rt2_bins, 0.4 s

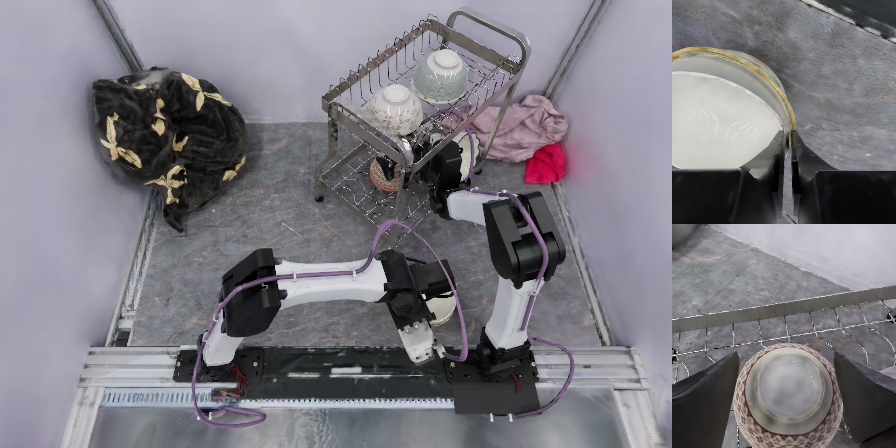R 511 -108 145, 81 57 -14, 58 -82 -1, 78. L 117 -121 74, -6 -26 -96, -33 92 -22, 4. Camera -170 9 954, 50 3 -87, 1 -100 -3

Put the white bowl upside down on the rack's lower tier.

0 122 125 132 136 117 127 28 114 136 165 124 126 121 255
